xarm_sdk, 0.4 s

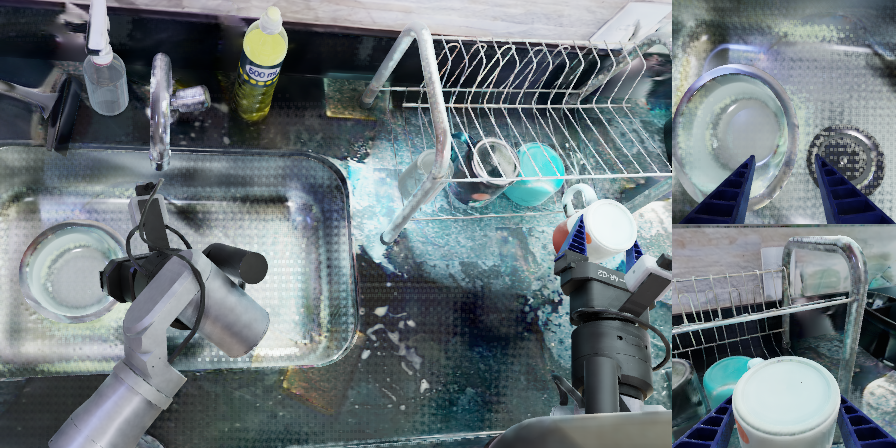R 394 -380 300, 94 -31 -14, -32 -95 0, 73. L 405 247 80, 42 36 -83, 25 -93 -27, 51. Camera 147 191 1031, 31 -24 -92, -7 -97 23
right.set_servo_cartesian([393.7, -379.7, 300.2, -178.0, -82.1, -20.5])
right.set_gripper_position(598)
left.set_servo_cartesian([405.0, 247.0, 80.2, -162.1, -28.7, 6.3])
left.set_gripper_position(417)

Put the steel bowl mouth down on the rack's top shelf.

right.set_servo_cartesian([408.8, -389.4, 302.0, -183.6, -82.8, -16.5])
right.set_gripper_position(511)
left.set_servo_cartesian([397.2, 249.3, 82.8, -161.4, -25.1, -0.2])
left.set_gripper_position(415)
